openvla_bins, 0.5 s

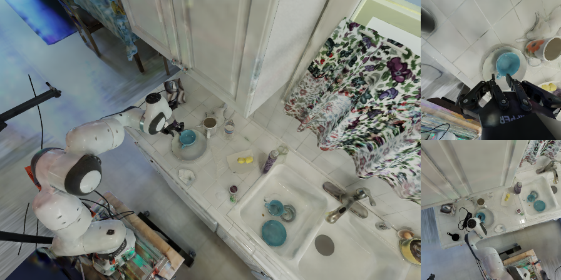R -194 -35 1249, 15 44 89, 98 -19 -7, 36. Camera 1438, 0 -45 -89

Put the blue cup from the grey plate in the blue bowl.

130 131 152 128 128 128 104
